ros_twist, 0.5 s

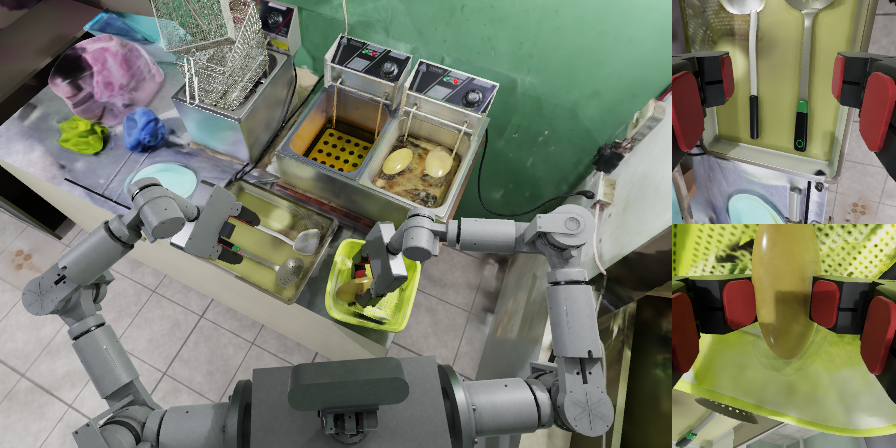R 392 -72 28, -2 29 -96, -99 -10 -1, 22. L 515 270 190, 21 -20 -96, -82 50 -29, 106. Camera -14 12 1239, 47 -2 -88, -7 -100 -2

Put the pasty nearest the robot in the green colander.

right_twist: {linear: {x: 0.000, y: -0.001, z: 0.013}, angular: {x: 0.00, y: 0.00, z: 0.00}}
right_gripper: {position: 0.007}
left_twist: {linear: {x: 0.000, y: 0.000, z: 0.000}, angular: {x: 0.00, y: 0.00, z: 0.00}}
left_gripper: {position: 0.106}
